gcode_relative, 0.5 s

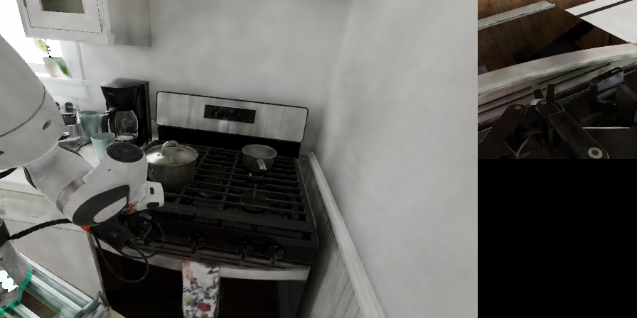R 264 -124 2, 19 32 -93, -7 95 31, 66. Camera -118 -605 525, 85 33 -42, 40 -91 9

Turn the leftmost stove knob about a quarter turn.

G91 G1 X0.9 Y-14.8 Z2.5 A-1.3 B0.3 C-2.5 S87.8
